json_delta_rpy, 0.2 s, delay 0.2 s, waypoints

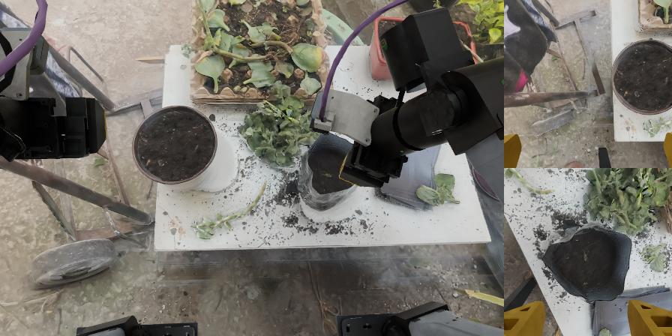R 270 -125 229, 20 23 -95, 93 -36 11, 52. L 279 272 316, 48 1 -88, -2 -100 -2, 93. Camera 62 43 719, 35 -4 -94, -4 -100 2

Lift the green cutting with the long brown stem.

{"right": {"position": {"x": -1.7, "y": 57.8, "z": -44.2}, "rotation": {"roll": -4.3, "pitch": 1.8, "yaw": 20.6}, "grip": 0.49}}
